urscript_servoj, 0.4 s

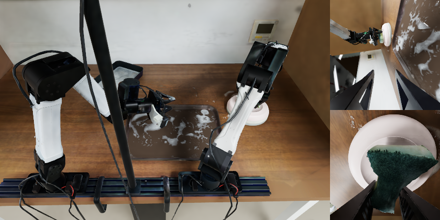R joints -36 136 115 -75 2 -106, 359 -508 57, -9 2 -100, 95 -31 -9, 44. L joints -46 109 40 53 23 100, 287 -128 125, 36 -90 -25, -6 25 -97, 45. Camera -318 -102 693, 71 -1 -71, -1 -100 0
servoj([-0.6207, 2.3774, 2.0141, -1.3030, 0.0385, -1.8462]) # right
rq_move(137) # right
servoj([-0.7952, 1.8970, 0.6988, 0.9259, 0.4023, 1.7444]) # left
rq_move(133) # left

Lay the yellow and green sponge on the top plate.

servoj([-0.6206, 2.3826, 2.0172, -1.3011, 0.0380, -1.8461]) # right
rq_move(65) # right
rq_move(134) # left
